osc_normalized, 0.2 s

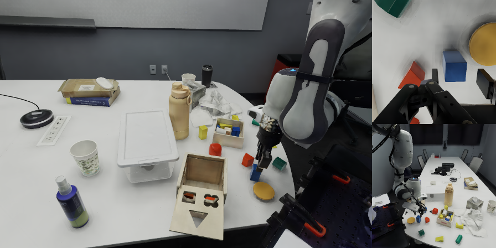R 352 -68 79, 0 0 -100, -53 85 0, 55. Camera 180 496 611, 57 -59 -58, -70 -72 4

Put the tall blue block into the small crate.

[0.014, -0.002, -0.066, -0.001, -0.001, 0.041, -0.24]
